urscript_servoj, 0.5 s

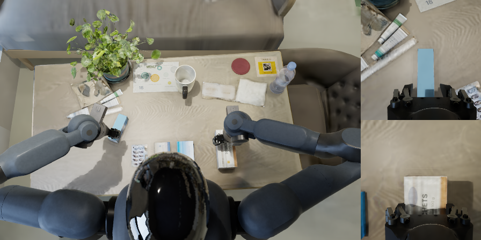R joints 16 29 -80 122 143 -24 64, 295 -215 31, 0 0 -100, 5 -100 0, 71. L joints -18 -11 76 -128 -114 41 -43, 339 257 76, 24 -9 -97, -35 -94 0, 56. Camera 6 -15 1267, 31 -1 -95, 0 -100 1
servoj([0.2873, 0.5034, -1.3985, 2.1211, 2.4969, -0.4140, 1.1167]) # right
rq_move(79) # right
servoj([-0.3076, -0.1857, 1.3211, -2.2276, -1.9874, 0.7231, -0.7461]) # left
rq_move(115) # left

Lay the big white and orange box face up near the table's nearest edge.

servoj([0.2738, 0.5091, -1.4067, 2.1117, 2.4761, -0.4066, 1.1088]) # right
rq_move(35) # right
servoj([-0.3717, -0.1886, 1.3891, -2.2271, -1.9906, 0.7114, -0.7379]) # left
rq_move(117) # left
